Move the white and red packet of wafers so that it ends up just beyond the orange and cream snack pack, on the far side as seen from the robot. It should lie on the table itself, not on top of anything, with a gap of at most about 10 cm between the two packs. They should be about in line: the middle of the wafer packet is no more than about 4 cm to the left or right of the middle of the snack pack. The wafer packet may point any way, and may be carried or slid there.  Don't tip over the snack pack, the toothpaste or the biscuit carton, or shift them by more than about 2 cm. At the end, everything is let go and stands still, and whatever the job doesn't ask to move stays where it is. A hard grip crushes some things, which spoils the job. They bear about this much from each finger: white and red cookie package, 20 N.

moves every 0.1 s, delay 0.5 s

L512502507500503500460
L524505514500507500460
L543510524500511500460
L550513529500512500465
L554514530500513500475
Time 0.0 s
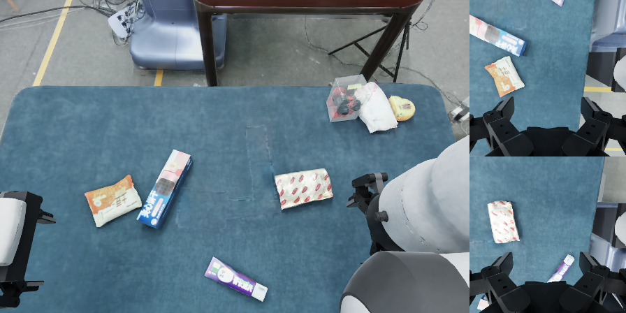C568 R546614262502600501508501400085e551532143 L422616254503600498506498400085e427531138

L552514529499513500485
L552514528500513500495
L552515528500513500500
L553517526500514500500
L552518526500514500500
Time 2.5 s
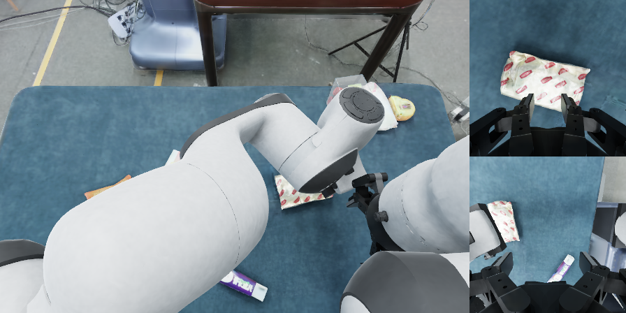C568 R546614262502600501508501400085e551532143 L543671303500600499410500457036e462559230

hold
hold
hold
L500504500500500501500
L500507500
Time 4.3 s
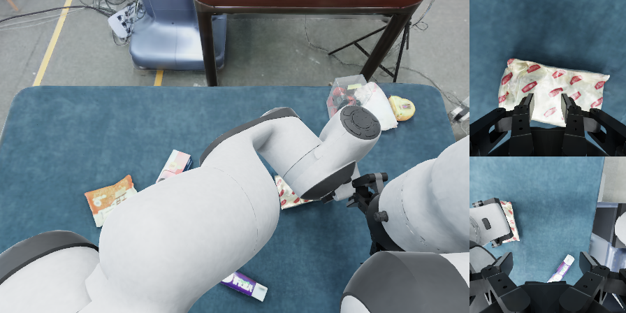C568 R546614262502600501508501400085e551532143 L546682303499600500408499461036e465567233

L500508501
L500500500
L500500500
hold
hold
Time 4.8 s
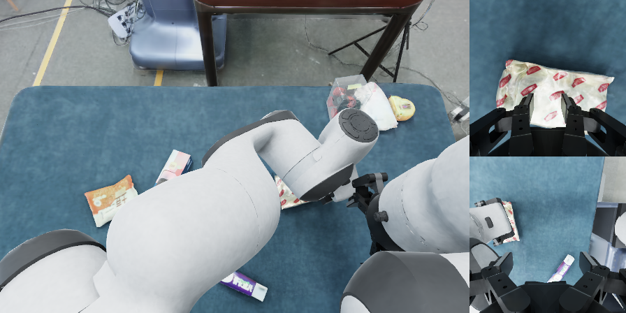C568 R546614262502600501508501400085e551532143 L546684303499600500408499461036e466568233

hold
hold
L497502502
L495504504
L488506510
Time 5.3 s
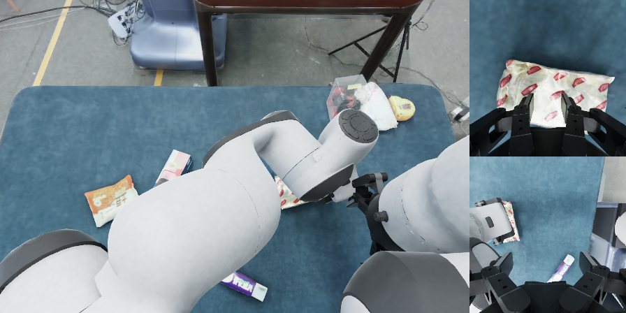C568 R546614262502600501508501400085e551532143 L546684303499600500408499461036e466568234

L482507515
L475507520
L472506522
L471508522
L471508522
L471508522
L470507523
L470508523
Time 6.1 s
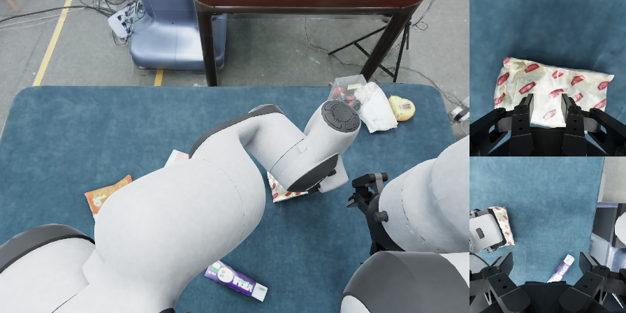C568 R546614262502600501508501400085e551532143 L539685310499600500408500461036e463569236

L470506523
L470506522
L470505522
L470506522
L471508521
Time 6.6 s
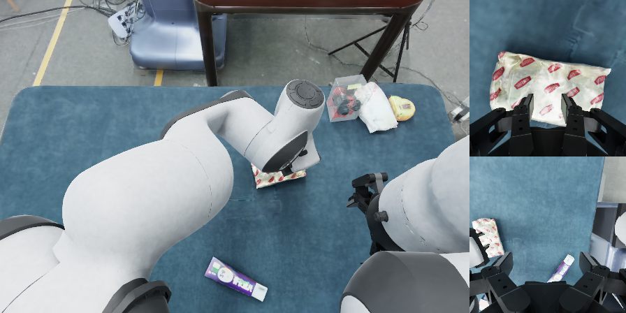C568 R546614262502600501508501400085e551532143 L527685320500600500408500461036e458569239

L471508521
L470508521
L468508522
L468506521
L468505520
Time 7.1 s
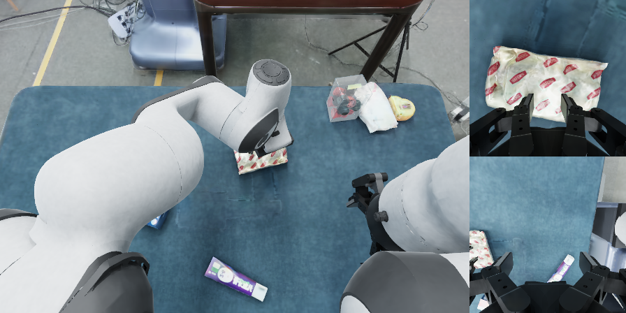C568 R546614262502600501508501400085e551532143 L511685333500600500408500461036e451571243

L469504520
L469505519
L469504518
L468505516
L467504516
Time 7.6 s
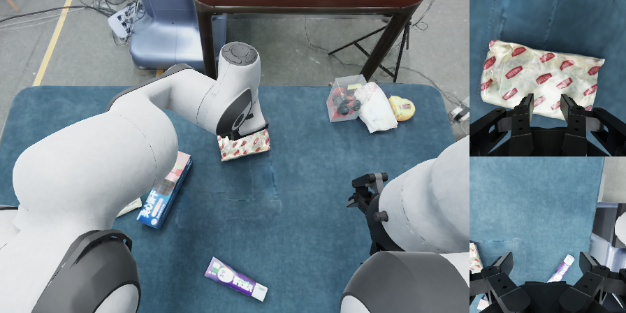C568 R546614262502600501508501400085e551532143 L497685343500600500408500461036e446575246

L466505513
L466505511
L465506507
L464507505
L463508501
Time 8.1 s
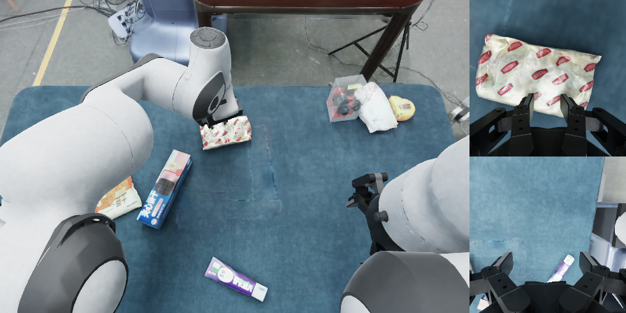C568 R546614262502600501508501400085e551532143 L481685353499600500408500461036e440579249

L462506497
L462505493
L462504492
L464505490
L464504489
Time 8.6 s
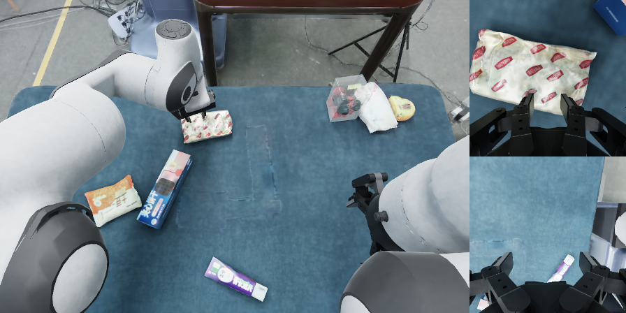C568 R546614262502600501508501400085e551532143 L464685358500600500408500461036e434579250

L465504487
L465505487
L467507485
L467507484
L466507481
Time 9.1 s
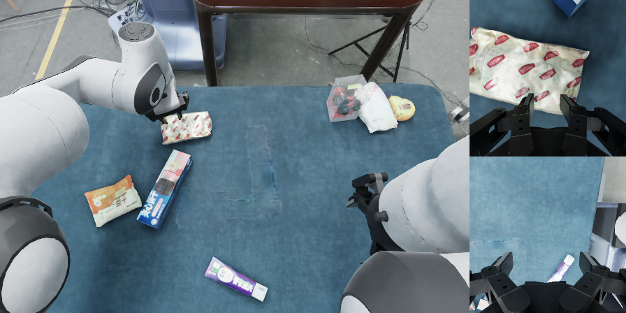C568 R546614262502600501508501400085e551532143 L446685356499600500408500461036e426574248

L466506479
L468505477
L470505475
L471505474
L471506474
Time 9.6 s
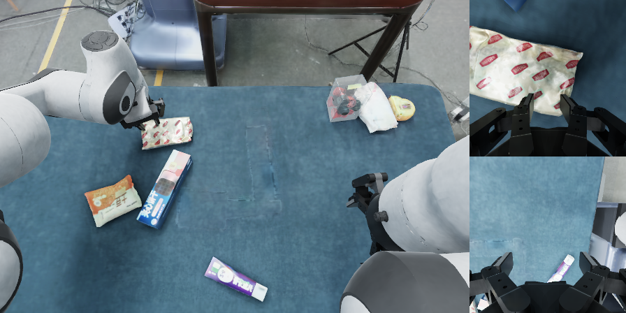C568 R546614262502600501508501400085e551532143 L429685350500600501408500461036e418567245

L476506477
L480506480
L487505485
L490505489
L495496493
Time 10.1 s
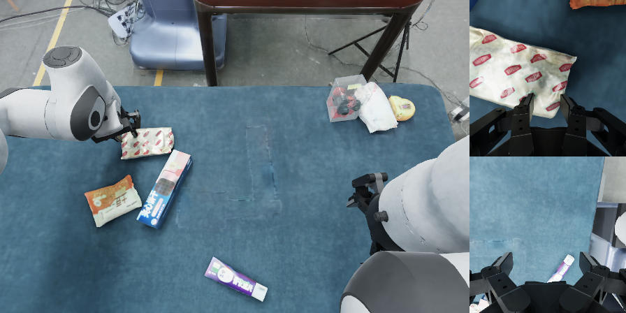C568 R546614262502600501508501400085e551532143 L414685340499600501408500461036e412560240

L498487495
L499474497499500500528
L501467500500500499528
L502466499499501499540
L501469498499501499536
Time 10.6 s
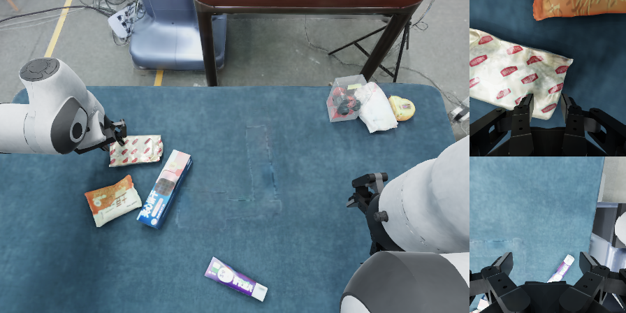C568 R546614262502600501508501400085e551532143 L406685333499600501408500461036e409555236

L501467499500500499527
L501464500500500499517
L501466498500500499508
L501470499
L501484499
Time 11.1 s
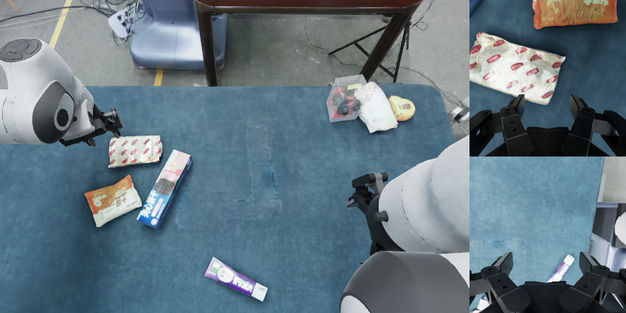C568 R546614262502600501508501400085e551532143 L406671333499600500408499461063e410549230

L501497499
L501506500
L501506501
L500500500
L500500500
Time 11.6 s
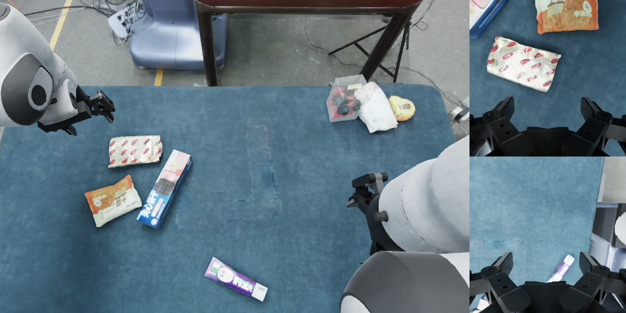C568 R546614262502600501508501400085e551532143 L406655333499600500408499461085e412543224

hold
hold
hold
hold
hold
